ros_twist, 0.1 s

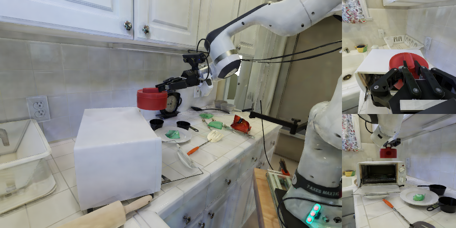R 580 6 308, 70 67 -25, 69 -73 -1, 25. Camera 315 636 417, 30 -90 -30, -94 -34 6

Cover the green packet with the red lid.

twist: {linear: {x: -0.032, y: -0.024, z: 0.003}, angular: {x: 0.00, y: 0.00, z: 0.00}}
gripper: {position: 0.000}
